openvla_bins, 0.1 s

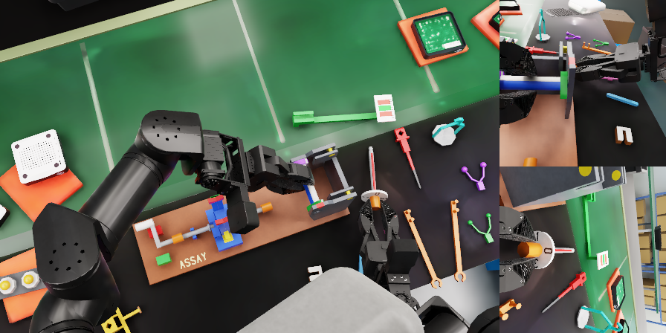R 269 82 1134, 2 -73 68, 100 4 0, 20. L 114 35 1062, 74 22 64, -66 43 62, 19. Camera 1142, 0 -29 -96

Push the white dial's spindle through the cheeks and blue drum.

128 126 120 128 128 128 19 128 128 128 128 128 128 15
